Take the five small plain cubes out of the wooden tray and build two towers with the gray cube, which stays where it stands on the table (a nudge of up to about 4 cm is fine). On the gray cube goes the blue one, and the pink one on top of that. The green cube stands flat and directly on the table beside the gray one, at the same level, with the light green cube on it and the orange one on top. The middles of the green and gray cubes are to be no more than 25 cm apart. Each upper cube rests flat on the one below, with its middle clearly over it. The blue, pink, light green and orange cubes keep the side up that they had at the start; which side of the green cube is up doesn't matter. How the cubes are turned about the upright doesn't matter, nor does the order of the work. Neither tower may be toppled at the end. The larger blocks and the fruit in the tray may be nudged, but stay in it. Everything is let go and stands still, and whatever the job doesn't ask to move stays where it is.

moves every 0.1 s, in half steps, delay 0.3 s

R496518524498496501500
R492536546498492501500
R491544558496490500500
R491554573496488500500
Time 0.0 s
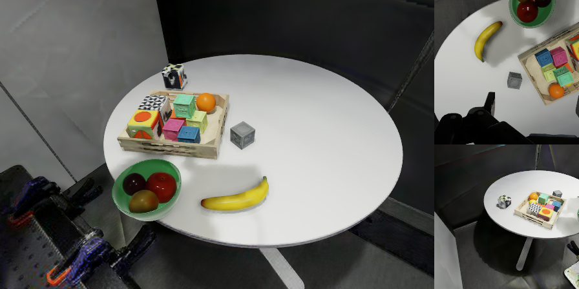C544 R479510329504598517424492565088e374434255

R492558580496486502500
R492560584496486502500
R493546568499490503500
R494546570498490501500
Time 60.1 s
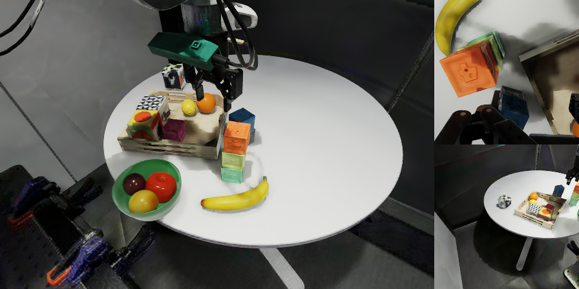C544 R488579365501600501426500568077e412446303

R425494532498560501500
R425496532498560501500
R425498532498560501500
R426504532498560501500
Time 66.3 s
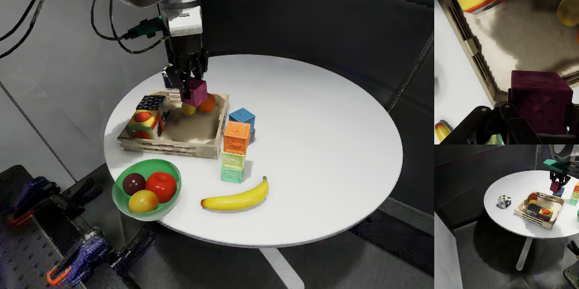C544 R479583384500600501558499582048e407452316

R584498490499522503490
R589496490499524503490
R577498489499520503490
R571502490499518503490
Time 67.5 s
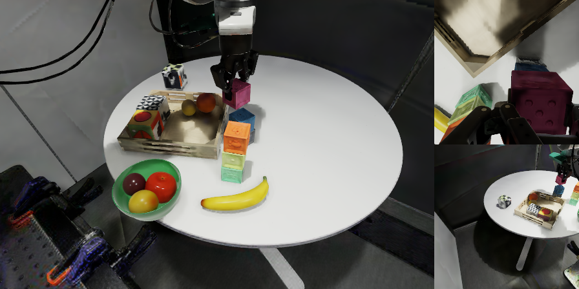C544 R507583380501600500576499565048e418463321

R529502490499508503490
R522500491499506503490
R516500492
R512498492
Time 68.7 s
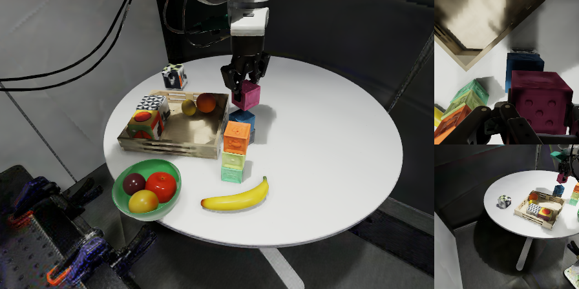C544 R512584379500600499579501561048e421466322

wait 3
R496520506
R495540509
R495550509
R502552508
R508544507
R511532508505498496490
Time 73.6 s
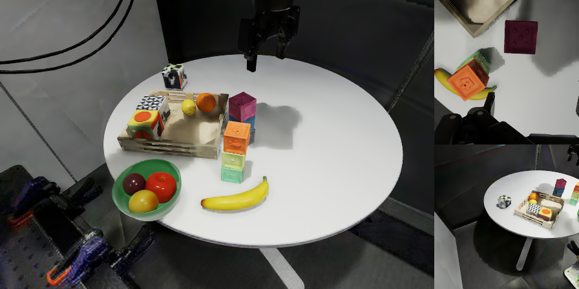C544 R521560370499600500579501562089e421458314

hold
hold
hold
hold
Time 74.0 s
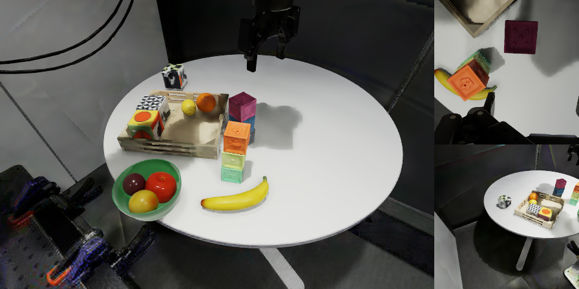C544 R521560370499600500579501561089e421458314

done
